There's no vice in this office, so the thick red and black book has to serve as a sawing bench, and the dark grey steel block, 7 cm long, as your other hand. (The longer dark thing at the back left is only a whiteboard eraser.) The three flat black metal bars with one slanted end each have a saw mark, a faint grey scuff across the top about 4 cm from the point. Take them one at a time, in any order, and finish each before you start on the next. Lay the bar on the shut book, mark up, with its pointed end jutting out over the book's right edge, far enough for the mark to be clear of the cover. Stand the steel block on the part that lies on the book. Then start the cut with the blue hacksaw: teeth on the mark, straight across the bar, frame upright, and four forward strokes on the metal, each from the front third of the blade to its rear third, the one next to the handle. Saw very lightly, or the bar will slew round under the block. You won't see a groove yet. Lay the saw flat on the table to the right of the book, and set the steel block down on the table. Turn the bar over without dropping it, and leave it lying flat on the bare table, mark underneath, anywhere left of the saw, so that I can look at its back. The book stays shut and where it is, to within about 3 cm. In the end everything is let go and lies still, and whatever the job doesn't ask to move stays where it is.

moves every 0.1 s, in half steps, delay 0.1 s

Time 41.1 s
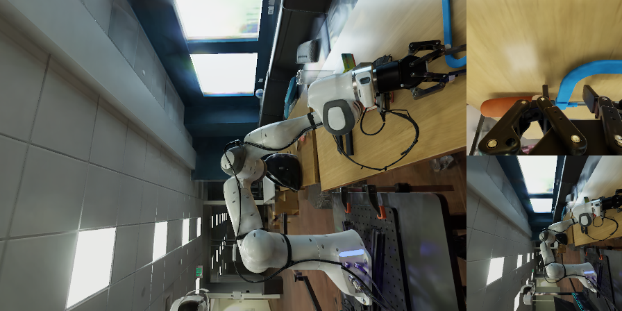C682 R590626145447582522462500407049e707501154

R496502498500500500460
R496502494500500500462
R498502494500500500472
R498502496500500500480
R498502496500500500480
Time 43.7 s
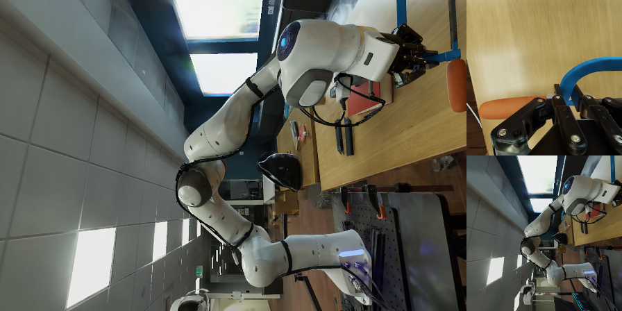C682 R593602145530595488462500407020e662467186

R623410462478502451490
R625430462481504455490
R617452466483504461490
R623472470485504462490
R629484472485506462490
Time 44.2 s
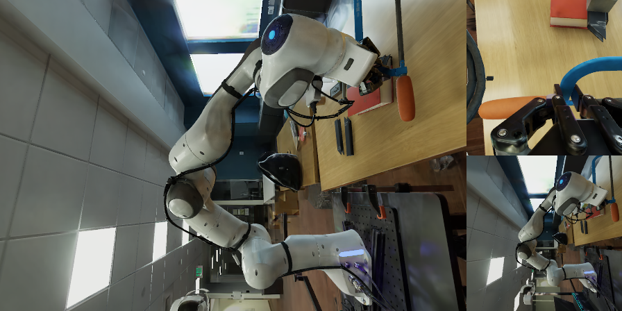C682 R608589139551583478462499408020e662461192

R633490472485506464490
R635492472485508464490
R637492474487508464490
R637492474487508464490
R612490483489506472490
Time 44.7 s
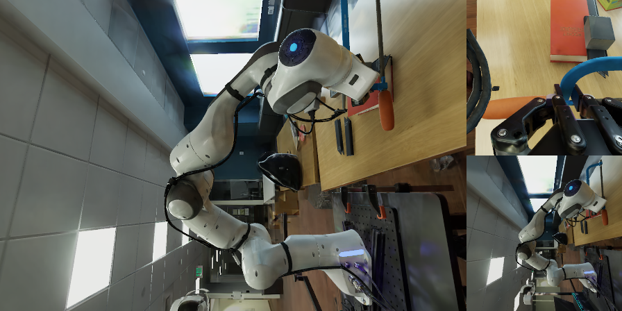C682 R624589134562572471459498409020e663460193

R610490491489506472490
R616488496489508472490
R616488500489508472490
R621490518491508472490
R623490532491506474490
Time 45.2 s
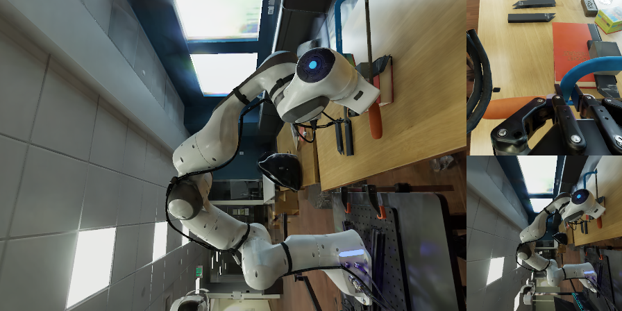C682 R640591132570562465457497410020e663459194

R611488537493506476490
R602486553493506480490
R596486565496506484490
R590484571496506486490
R574484554498506488490
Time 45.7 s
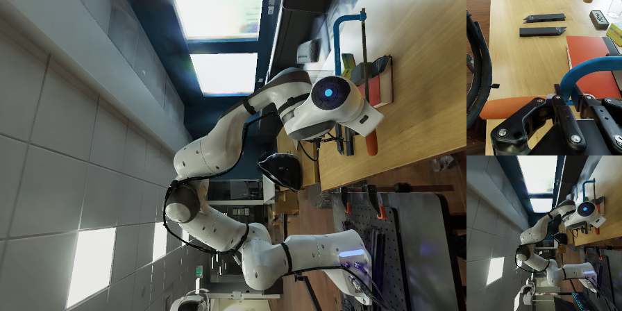C682 R652592140574556463457497410020e664457196

R565484548498506492490
R557486544500506494490
R555490542500506494490
R551492540502506494490
R547492537502506496490
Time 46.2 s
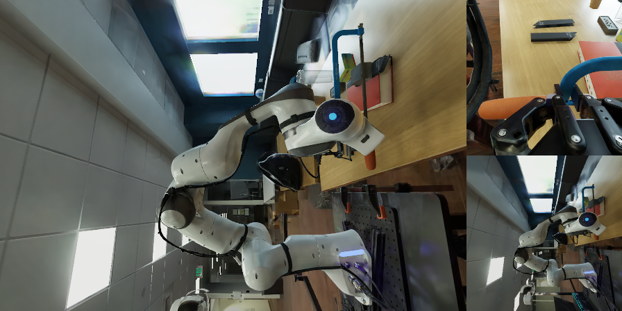C682 R658592148575553462456497410020e665454199

R543492531502506496490
R541490527502506496490
R541490525502504496490
R539490523502504496490
R539492525502504496490
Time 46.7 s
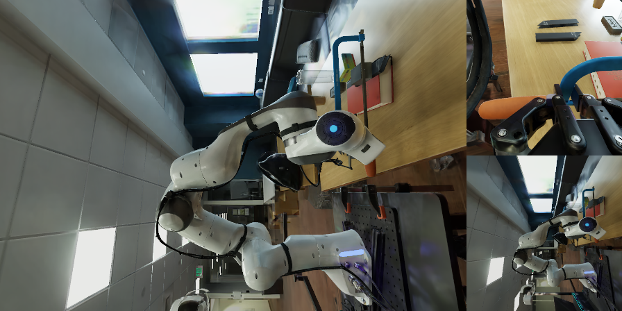C682 R661592153575553461456497410020e666452200

R537492521502504494490
R535492517502504494490
R532490513502504494490
R530490509502504496490
R530490509502504496490
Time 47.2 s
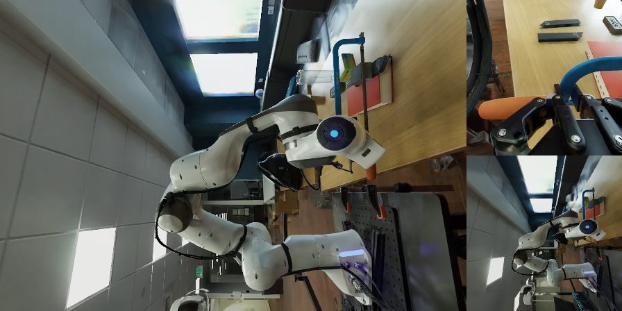C682 R662592155575553461456497410020e667451201

R526490507
R518492503
R510496498
R504498496
R500500496
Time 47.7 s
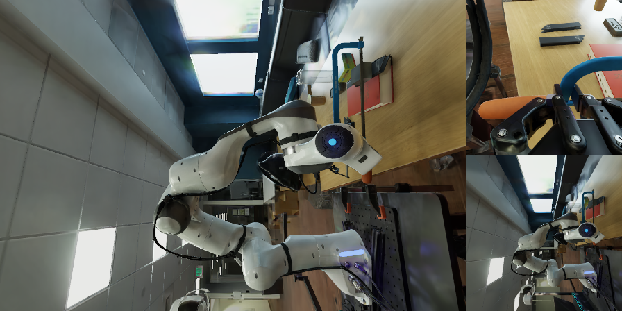C682 R665591156575552460454498411020e668450202

R498502496
R498504498
R496504500
R496504500
R496504500
R498504500
R498504498
R498504498
R498504498
R494520502500508502490
R488536504498514506490
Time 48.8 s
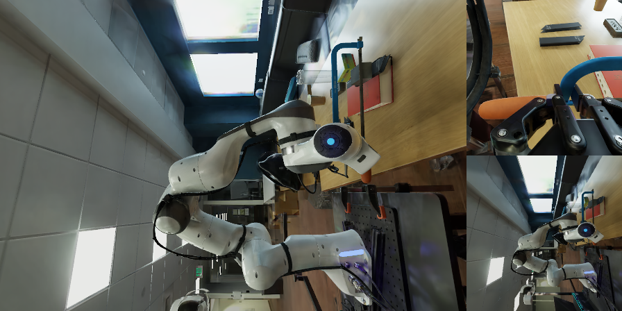C682 R666591155575552460454498411020e668450201

R488558506498514506490
R492574508498508504490
R496588504
R494598496
R494586490
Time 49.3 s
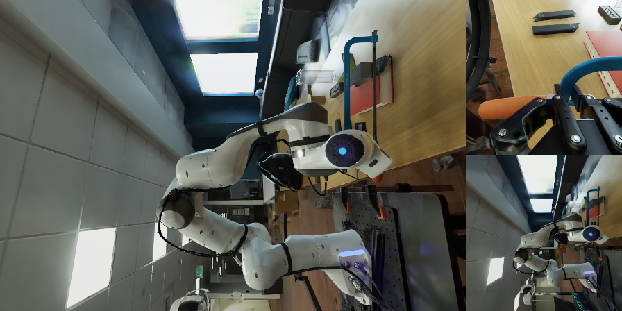C682 R664602156570555455448497415020e665455198

R479560465
R466536443
R466522439
R462514427
R462512421506504496490
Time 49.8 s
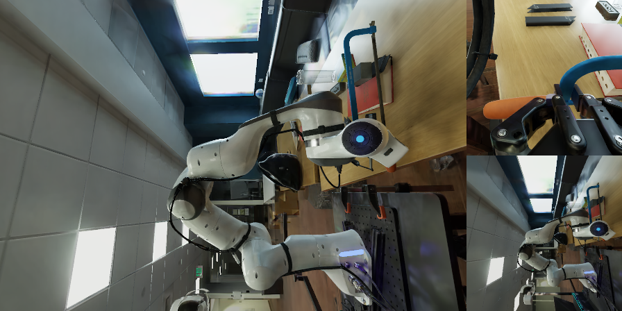C682 R660607149570555454450493414020e661462193

R468514433506502494490
R468514429506502494490
R470516425506502494490
R474518427506500494490
R472518419506500494490
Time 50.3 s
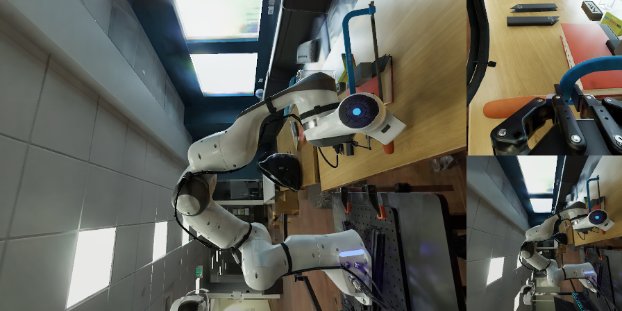C682 R653606136570555453449492414020e660465191

R469518415506500494490
R472520421506500494490
R469522417506500494490
R467524415506500494490
R468526423508500496490
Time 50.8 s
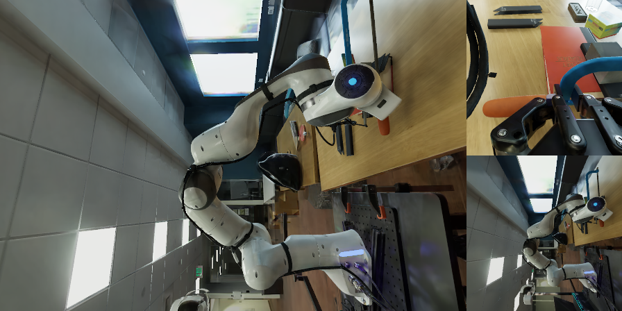C682 R646603120570554453448493415020e659469188

R500500500500500500490
R500500500
R506502512
R506502512
R511462530506494498490
R513424548512490494490
R528424573510490494490
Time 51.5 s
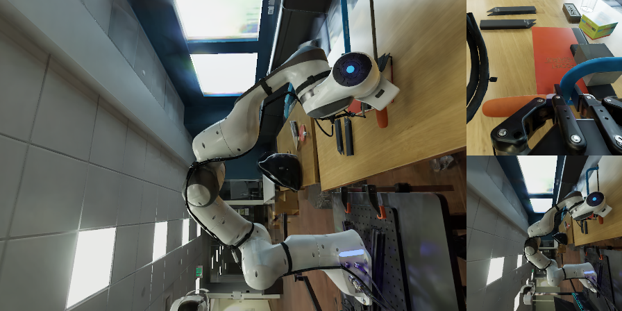C682 R645602118571554455450494414020e660469187

R539432587508492496490
R551452599506496498490
R548470581504496496490
R553480582
R551486585
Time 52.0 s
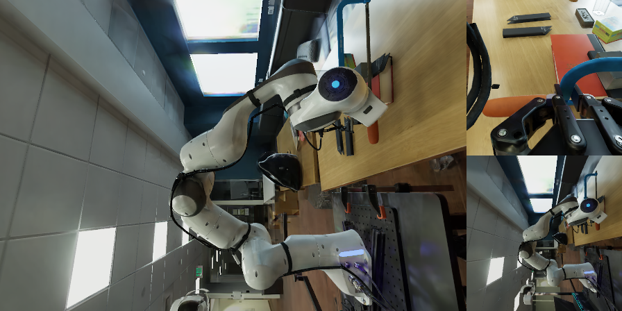C682 R649595130572555458451498413020e663461192

R553486594
R540486577
R536484575
R532482567
R532482565
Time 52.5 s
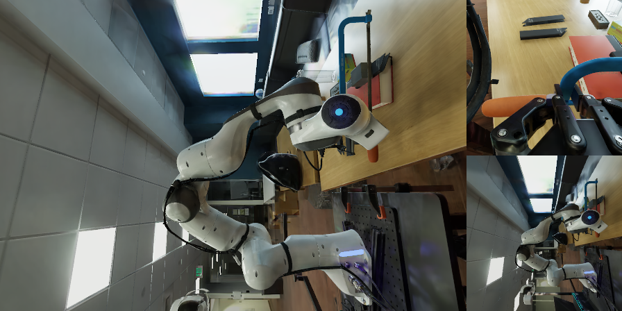C682 R656595143573554458451499413020e665457195

R524482551
R519482545
R517484541
R515484540
R515486538
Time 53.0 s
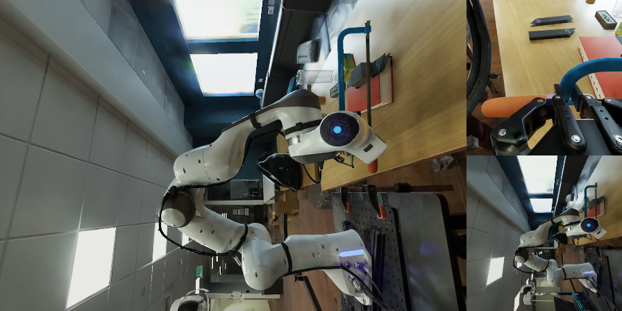C682 R660595150573554458451499413020e666454198

R513486536
R511486534
R511486532
R509486532
R507486528
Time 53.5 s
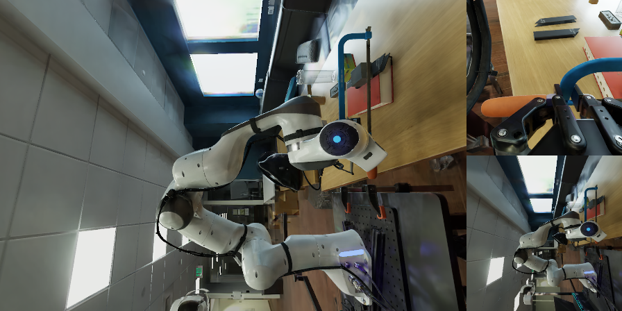C682 R662595154573554458451499413020e667452199

R505486522
R503488518
R502488514
R500488514
R500488512
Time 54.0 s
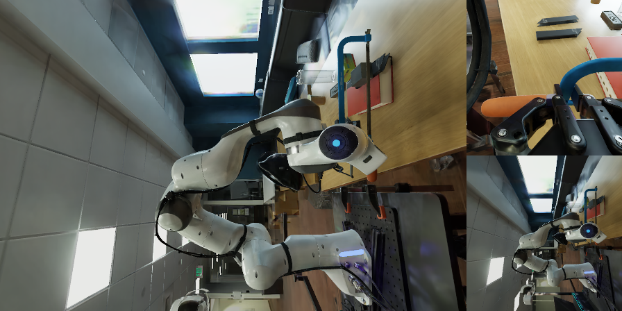C682 R663594156573554459452499412020e667451200

R500490506
R502494502
hold
R504502498
R502504498
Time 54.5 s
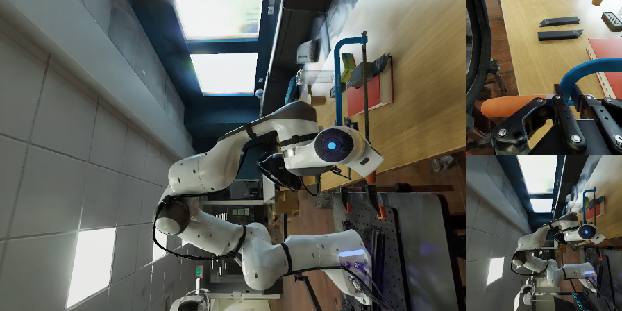C682 R663592157573554459452498412020e668450202

R500504498
R498504500
R498504500
R498504500
R498504500
R498504500
R498504498
R500530490504500500490
R501556480508500500490
R499582478508500500490
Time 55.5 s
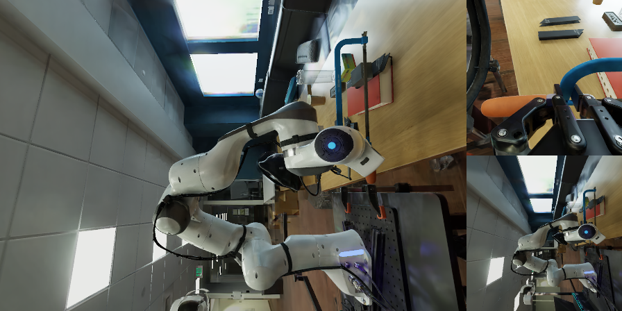C682 R663594157573555459453498412020e667451201

R497600474
R493588478
R479562455
R464538433
R453522413504506498490
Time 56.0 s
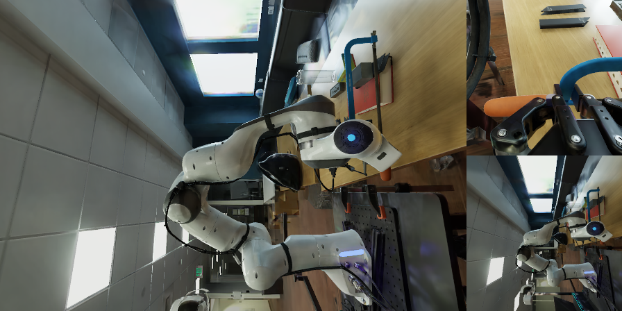C682 R663605154574556462455498411020e663458195

R449516399506506498490
R451514395506506496490
R455516397508506494490
R459518399508506494490
R461520399508506494490
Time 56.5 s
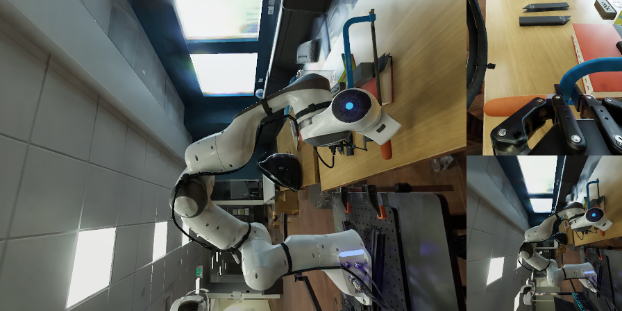C682 R654604139572557461454497411020e661463192

R461522399508504494490
R461522397508504494490
R461524395508504494490
R461526397508504494490
R465498407508502496490
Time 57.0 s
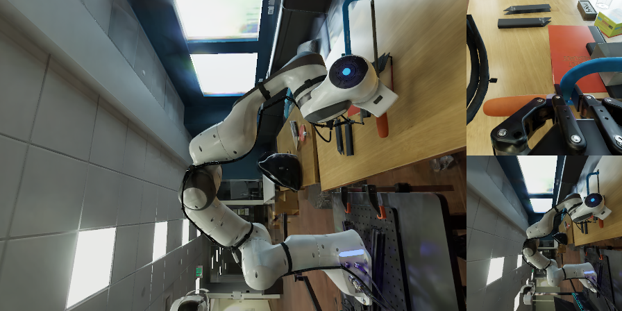C682 R647603123572556460453497412020e659469188

R469470417506502496490
R493458466506500496490
R518448511504498496490
R533450545504498494490
R546458571504500494490
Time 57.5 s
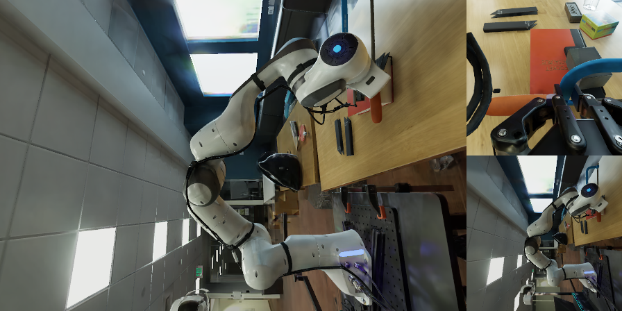C682 R642599114572557460452498412020e659470186

R555466586
R561472596
R552478574
R550478575
R548480577
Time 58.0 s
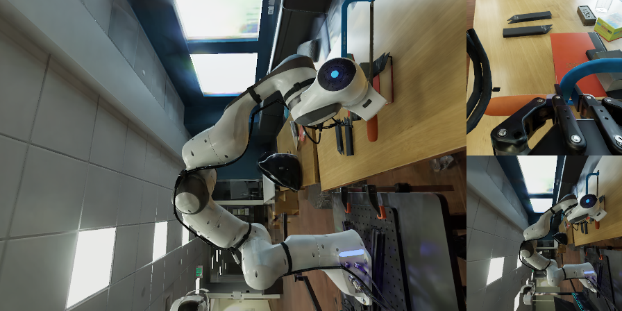C682 R649596128573555461452501412020e662463191

R551482585
R540484569
R540482569
R538482565
R536484563
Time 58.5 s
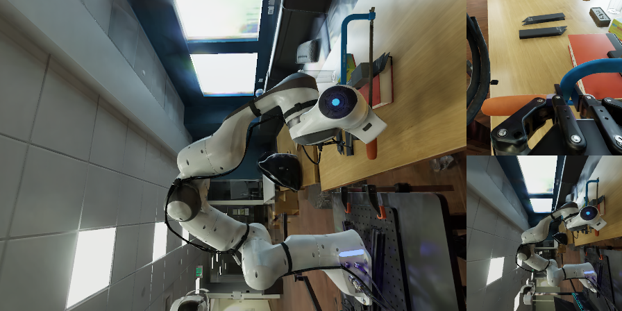C682 R656596142574555461452502412020e664457195

R534484559
R528484551
R519484533
R517482528
R515480522
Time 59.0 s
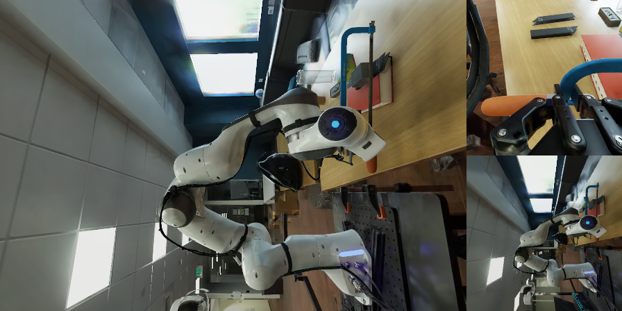C682 R660595149574555461452502412020e666454198

R513480522
R513480522
R511480524
R511482524
R511482522
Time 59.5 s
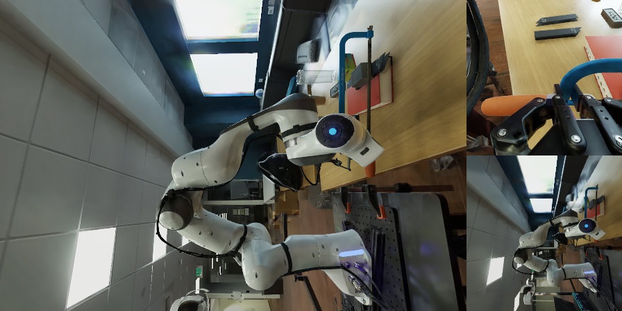C682 R662594153574555461453502412020e667452199

R508484516
R506486510
R502486506
R502488506
R500488504
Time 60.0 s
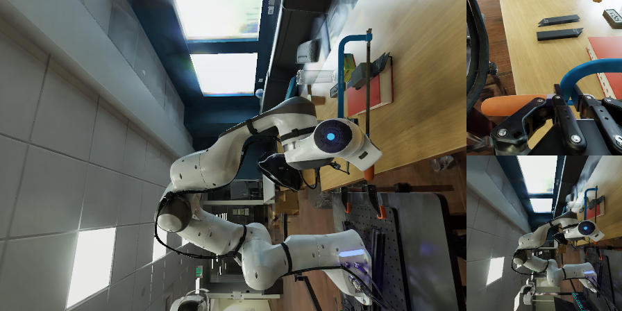C682 R663593154574555461452501412020e668451201

R502492504
R502496502
hold
hold
R500504498
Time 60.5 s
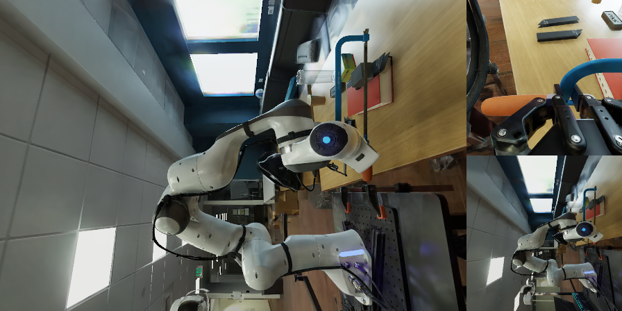C682 R663591155573555460452500412020e669449202

R500504498
R500504498
R500504498
hold
hold
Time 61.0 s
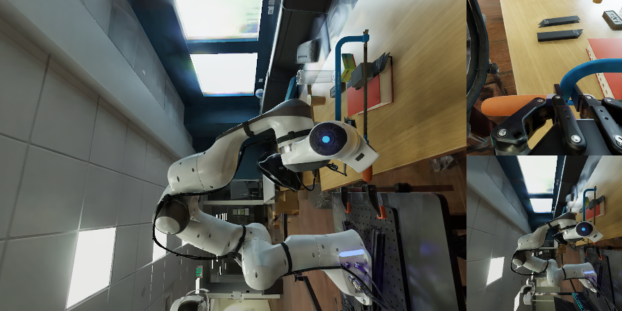C682 R664592155573556461452500412020e669449201

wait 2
R476510501502490502490
R456516503502478502490
R458538503502480502490
R472558499500486498490
R490578496500494494490
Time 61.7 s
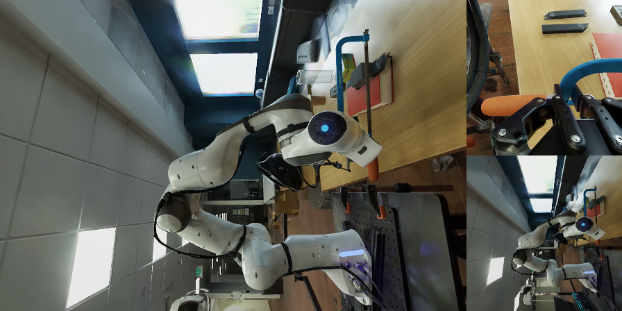C682 R659594156574559467459500409020e667451200

R498594496500496492490
R489574464498498494490
R474550431
R472528423500504496490
R467518411502506494490
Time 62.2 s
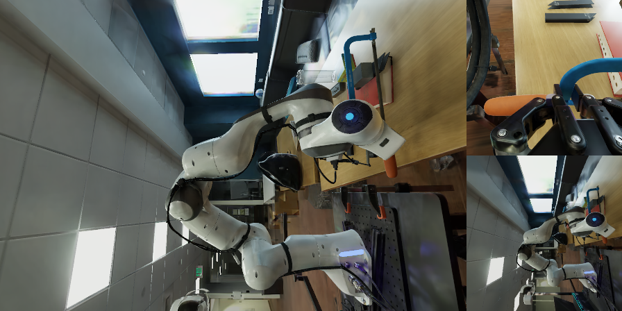C682 R657604154575558470463499407020e662460194

R467514405504508492490
R473514417504508492490
R473516413504506492490
R471518407504506492490
R475518417506508492490
